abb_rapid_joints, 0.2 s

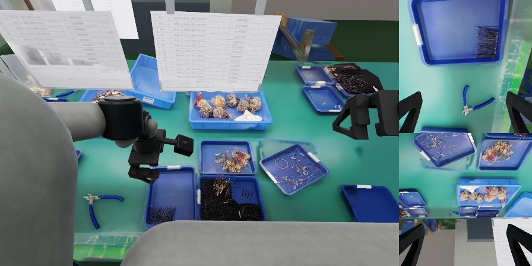R joints 48 79 110 -140 23 -68 -91, 320 -242 410, 54 3 -84, -3 100 2, 90. L joints -54 72 -74 -141 -7 58 -57, 356 180 216, 2 0 -100, -100 0 -2, 89. Torso joints 680. Base. Camera 62 58 665, 68 0 -74, 1 -100 1
T_ROB_R: MoveAbsJ [48.4,79.3,109.9,-140.2,23.1,-67.6,-91.0], vmax, fine, tool0;
T_ROB_R: g_MoveTo 89.6;
T_ROB_L: MoveAbsJ [-53.7,72.2,-73.9,-140.7,-7.3,57.9,-57.3], vmax, fine, tool0;
T_ROB_L: g_MoveTo 89.2;
Set_torso [680.0];
Set_base [0.0,0.0,0.0];

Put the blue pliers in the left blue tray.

T_ROB_R: g_MoveTo 89.4;
T_ROB_L: MoveAbsJ [-53.0,73.7,-73.9,-140.2,-7.8,54.1,-57.1], vmax, fine, tool0;
Set_base [-0.1,0.2,0.0];
